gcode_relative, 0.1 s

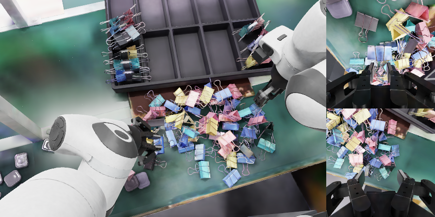R 380 -262 255, 0 0 -100, 34 -94 0, 60. L 374 51 132, 0 -59 -81, 99 -9 7, 22. Camera 158 89 936, 36 -10 -93, -27 -96 0

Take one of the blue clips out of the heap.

T1 G91 G1 X0.0 Y0.0 Z0.0 A0.0 B0.0 C0.0 S60.0
T2 G91 G1 X-0.6 Y5.6 Z1.8 A0.9 B-2.2 C-3.4 S0.0
